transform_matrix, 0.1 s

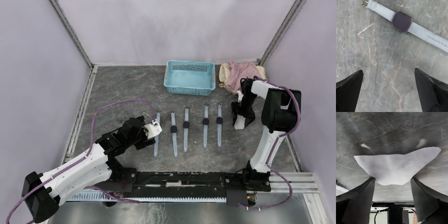R 309 -322 11, -20 2 -98, -9 -100 0, 59. L 198 199 93, 63 -32 -71, -76 -46 -46, 86. Camera -128 25 869, 50 6 -87, 6 -100 -3
right matrix: 0.976 -0.095 -0.195 0.309 -0.093 -0.995 0.018 -0.322 -0.196 0.000 -0.981 0.011; gripper: 0.059
left matrix: 0.177 -0.758 0.627 0.198 -0.829 -0.459 -0.321 0.199 0.531 -0.463 -0.710 0.093; gripper: 0.086

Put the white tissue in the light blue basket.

right matrix: 0.980 -0.095 -0.175 0.311 -0.093 -0.995 0.017 -0.322 -0.175 -0.001 -0.984 0.006; gripper: 0.054
left matrix: 0.177 -0.758 0.628 0.198 -0.828 -0.460 -0.321 0.199 0.532 -0.463 -0.709 0.092
